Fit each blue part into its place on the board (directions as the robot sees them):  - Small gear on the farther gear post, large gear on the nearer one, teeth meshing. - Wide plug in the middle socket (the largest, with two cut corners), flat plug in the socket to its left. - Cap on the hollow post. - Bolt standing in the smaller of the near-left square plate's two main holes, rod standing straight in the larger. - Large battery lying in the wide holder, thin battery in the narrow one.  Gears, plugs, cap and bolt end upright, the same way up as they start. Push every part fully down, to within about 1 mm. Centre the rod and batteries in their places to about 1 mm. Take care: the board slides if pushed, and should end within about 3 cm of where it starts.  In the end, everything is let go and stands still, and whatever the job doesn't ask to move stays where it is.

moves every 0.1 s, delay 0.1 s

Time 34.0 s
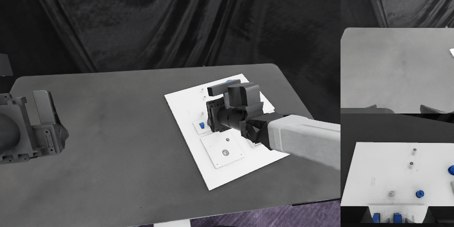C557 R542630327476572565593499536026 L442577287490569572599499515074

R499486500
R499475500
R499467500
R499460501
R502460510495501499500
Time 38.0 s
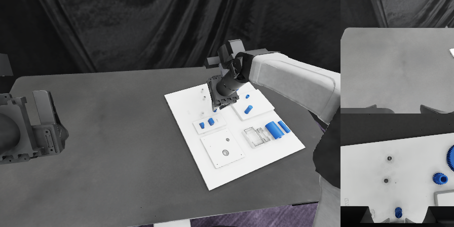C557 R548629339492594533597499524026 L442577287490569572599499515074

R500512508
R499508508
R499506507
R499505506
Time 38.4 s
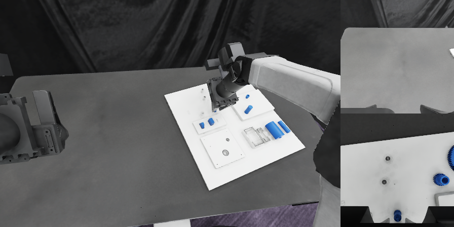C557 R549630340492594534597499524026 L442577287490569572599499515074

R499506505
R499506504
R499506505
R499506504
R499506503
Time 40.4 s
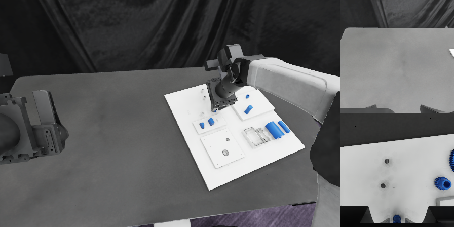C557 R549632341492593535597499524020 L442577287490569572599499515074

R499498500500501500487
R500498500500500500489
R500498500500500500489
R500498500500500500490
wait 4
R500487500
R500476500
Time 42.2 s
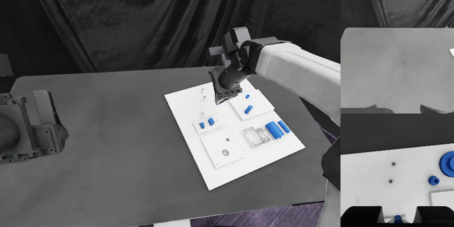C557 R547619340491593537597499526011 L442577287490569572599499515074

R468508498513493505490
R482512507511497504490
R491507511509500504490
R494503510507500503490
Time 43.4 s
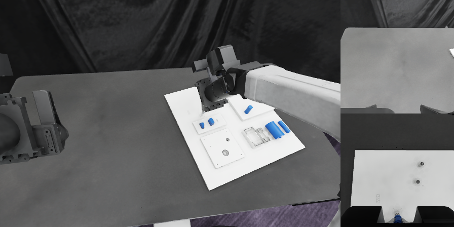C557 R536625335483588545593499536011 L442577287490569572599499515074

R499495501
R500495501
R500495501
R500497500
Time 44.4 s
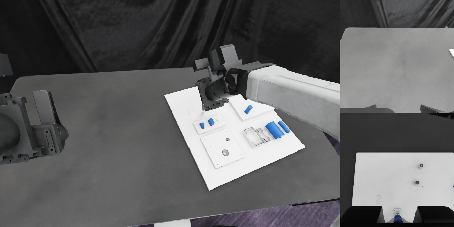C557 R535624336483586547593499536011 L442577287490569572599499515074

R500513497496500499490
R500514497496500499490
R500515497496500499490
R501515498496500499490
R501515498496500499490
R500515497496500499490
R500515497496500499490
R500515497496500499490
R500515497496499499490
R500512498497499499490
R499506499
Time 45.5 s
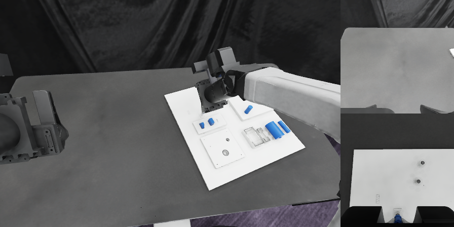C557 R536627335483588545594500535011 L442577287490569572599499515074

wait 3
R499501501
R498503503
R498503503
R498503503
R499505503
R499507503
R499507503
R500506502
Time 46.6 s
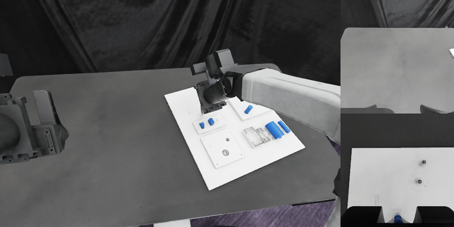C557 R535629336484588545594500535011 L442577287490569572599499515074

R500500500
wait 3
R500500500500500500517
R500500500500500500517
R500500500500500500516
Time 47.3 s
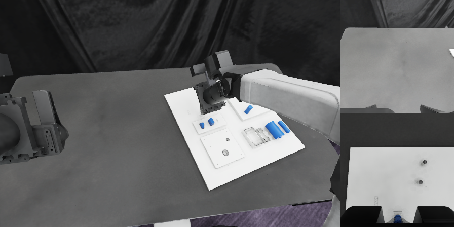C557 R535629336484588544594500535020 L442577287490569572599499515074

hold
hold
hold
hold
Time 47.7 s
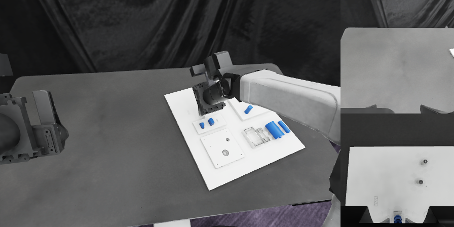C557 R535630336484588544594500535027 L442577287490569572599499515074

hold
R500487501
R500476501
R500469501
R500466499
R504465498500501500523
R508464498499501500523
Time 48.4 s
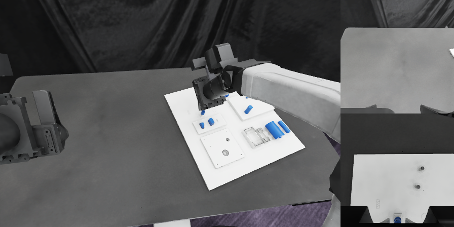C557 R534625338483588545594500535032 L442577287490569572599499515074

R521468512502504500513
R533473525505507501500
R549482540507512501500
R558489548508514501500
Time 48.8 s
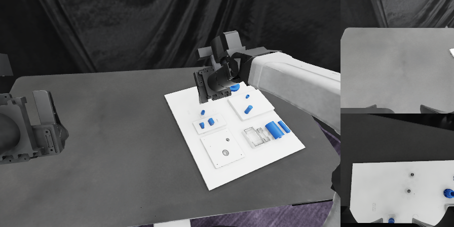C557 R539618343485586549595499531050 L442577287490569572599499515074

R558495556509514502500
R555499559510513502500
R551499559511512502500
R548495558512511502500
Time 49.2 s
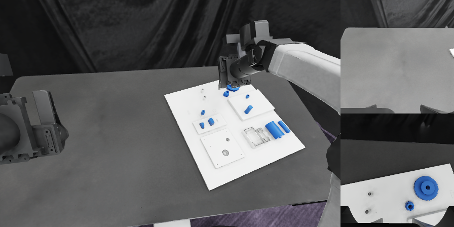C557 R559617359492582557599499514050 L442577287490569572599499515074

R537499548511509502500
R528505538510507501500
R514513522507504501500
R505517513504502501500
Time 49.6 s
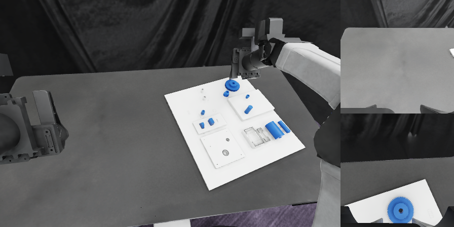C557 R571619371497577564600499505050 L442577287490569572599499515074

R502514509503501501500
R502513505
R502512502
R502511500
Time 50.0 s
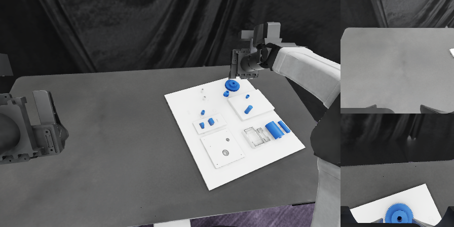C557 R571622375498574567600499504050 L442577287490569572599499515074

R502509500
R502509500
R502509499
R502509499
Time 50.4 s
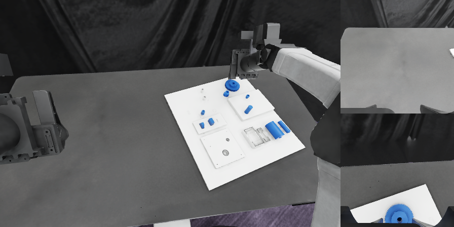C557 R571622375498574567600499504050 L442577287490569572599499515074

R502509499
R502506499
R502502500
R502499500
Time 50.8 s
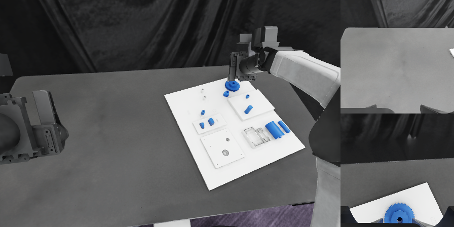C557 R571625374498575566600499504050 L442577287490569572599499515074

R502497501
R502498501
R501498500
R500498500
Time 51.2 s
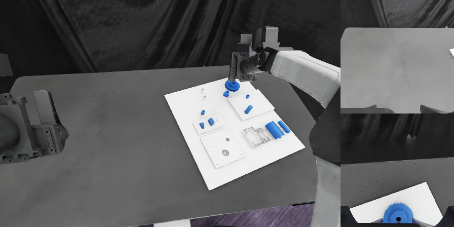C557 R572625375498575566600500503050 L442577287490569572599499515074

R499498500
R499498500
R499498500
R499498500
R500505500
R501511500
R501514500
R501514501
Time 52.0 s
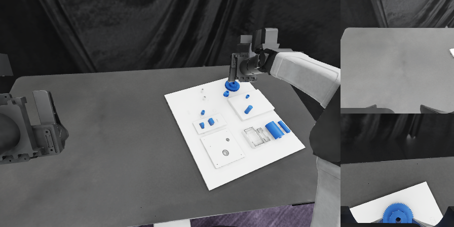C557 R572626374498575566600500503050 L442577287490569572599499515074

R501510502
R501508502
R501507501
R501507500
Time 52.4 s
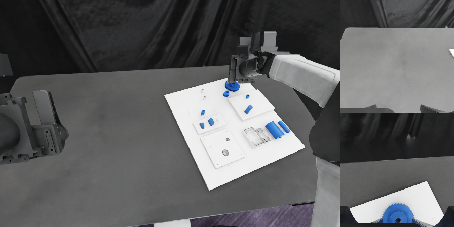C557 R572628375498574567600500503050 L442577287490569572599499515074

R501507499
R501506499
R501504499
hold
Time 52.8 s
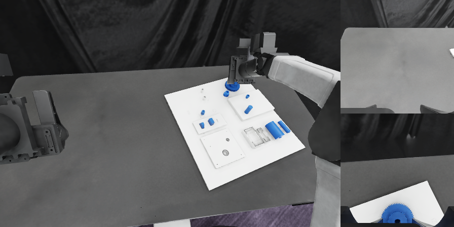C557 R573629375498574567600500503050 L442577287490569572599499515074

hold
hold
hold
R499499500500500500465
R499498500500500500465
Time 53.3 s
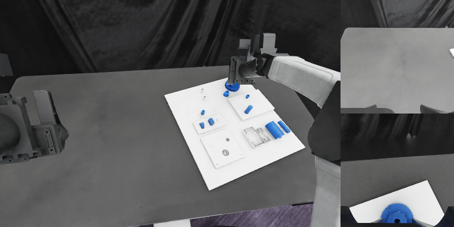C557 R573630375498575566600500503043 L442577287490569572599499515074

R500498500500500500478
R500498500500500500485
R500498500500500500485
R500498500500500500485
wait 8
R500487500
R500475500
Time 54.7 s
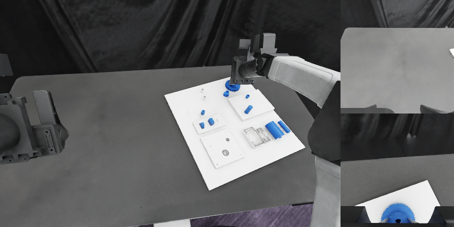C557 R573629375498575566600500503030 L442577287490569572599499515074

R500468500
R500465500
R498463496
R497461493
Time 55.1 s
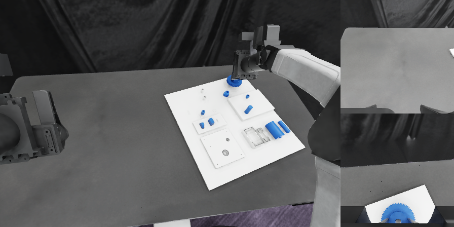C557 R573623376498574567600500503030 L442577287490569572599499515074

R482465484500496499490
R466469475500493500490
R450475465500489500490
R434480459501486500490
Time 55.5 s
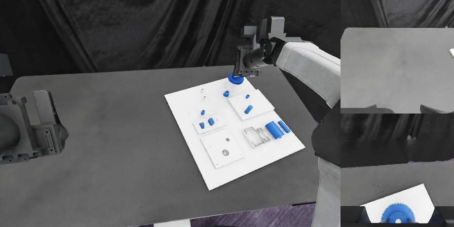C557 R570618373497576565600500505030 L442577287490569572599499515074

R427484459502484500490
R429485464504485500490
R443488476507488501490
R456491484508491502490
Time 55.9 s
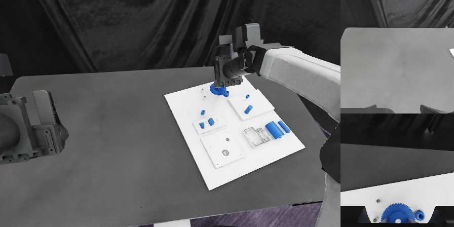C557 R548619358487580559598500521030 L442577287490569572599499515074

R475495495509495502490
R486497502509498502490
R493494506508499502490
R494491508508500502490
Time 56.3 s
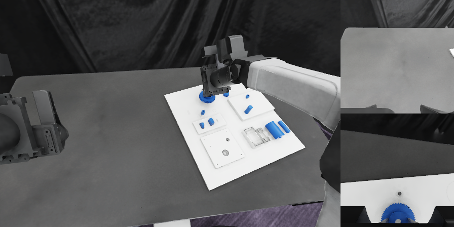C557 R540623353483580558596500528030 L442577287490569572599499515074

R494487508508500502490
R495489506507500502490
R496490504506500501490
R496490503505500501490
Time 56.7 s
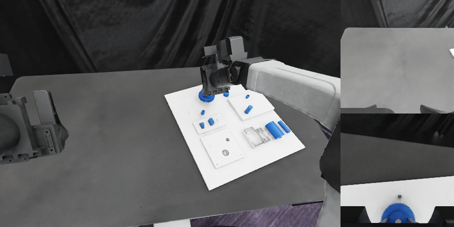C557 R540624355483578560596500528030 L442577287490569572599499515074

R496489503505500501490
R496489503505500501490
R497489503505500501490
R498488503504500501490
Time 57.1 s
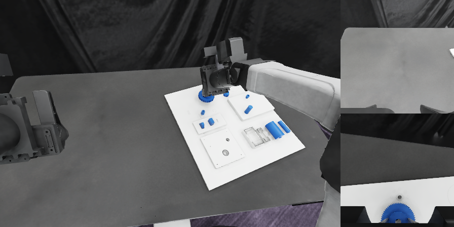C557 R540624355482577561596500528030 L442577287490569572599499515074

R499488503504500501490
R499491502
R499496501
R500502499
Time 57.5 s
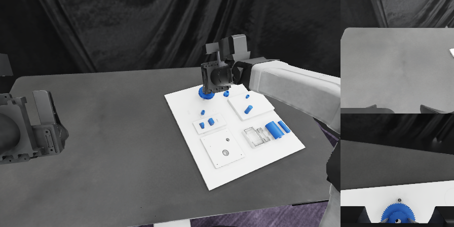C557 R540620356481574565596500528030 L442577287490569572599499515074

R500505498
R500505497
R500505497
R500505498
R500505498
R500505498
R500505498
R500505498
R499504497
R498504497
R498504497
R498504497
R499504498
